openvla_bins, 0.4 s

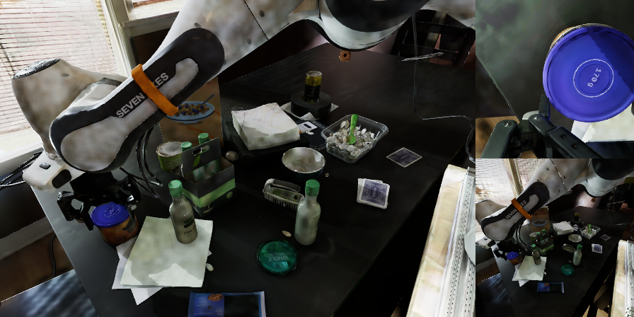R -274 137 627, 5 79 61, 95 -23 22, 82. Camera 540, -5 -80 -60

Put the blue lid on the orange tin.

127 128 129 130 128 127 255
